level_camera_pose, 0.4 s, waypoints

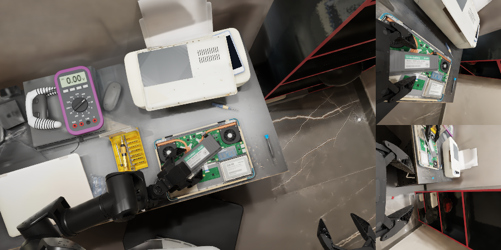R 430 945 -132, -16 57 81, 99 5 15, 92. L 3 1094 40, 54 70 47, 62 4 -78, 83. Camera 1142, -2 99 15, 100 2 0
R607736217484557581599505515092 L501774260554570547562504422083

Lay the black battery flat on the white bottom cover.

L503779261554570547562504422083
